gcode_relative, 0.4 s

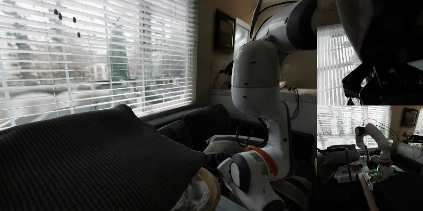R 482 16 -47, 74 -65 -17, -1 25 -97, 26. Camera 217 695 376, 66 -72 -20, -74 -67 -2

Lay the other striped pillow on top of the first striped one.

G91 G1 X0.1 Y0.4 Z0.1 A-0.1 B0.0 C-0.1 S0.1
